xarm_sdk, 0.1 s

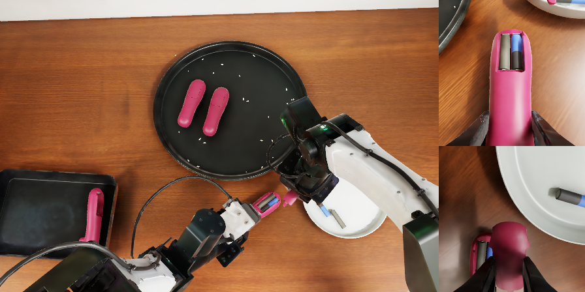R 272 -93 72, -7 13 -99, -66 -75 -5, 21. L 214 17 31, 49 -59 -64, -78 -62 -2, 30. Camera 29 37 925, 37 3 -93, 0 -100 -3
right.set_servo_cartesian([271.6, -92.7, 72.2, -177.0, 7.8, -41.0])
right.set_gripper_position(184)
left.set_servo_cartesian([214.4, 17.4, 30.6, -178.2, -49.9, -52.7])
left.set_gripper_position(272)

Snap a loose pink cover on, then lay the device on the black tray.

right.set_servo_cartesian([252.0, -56.7, 74.5, -176.2, 9.2, -52.4])
right.set_gripper_position(75)
left.set_servo_cartesian([213.4, 19.3, 29.9, -178.4, -49.5, -52.5])
left.set_gripper_position(165)
